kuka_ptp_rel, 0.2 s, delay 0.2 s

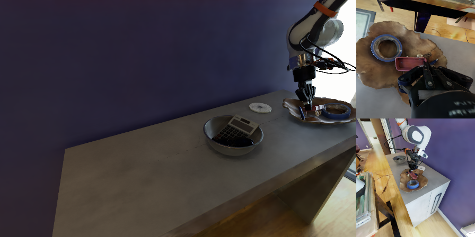R joints -3 30 -3 -121 4 124 -13, 436 -33 65, -46 9 -88, -6 99 13, 4. Camera 127 751 420, 76 -40 -51, -49 -87 -4

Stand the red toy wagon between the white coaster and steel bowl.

PTP_REL {A1 0.34, A2 -1.93, A3 0.02, A4 -0.33, A5 0.04, A6 -1.56, A7 0.47}
GRIP(0.4)
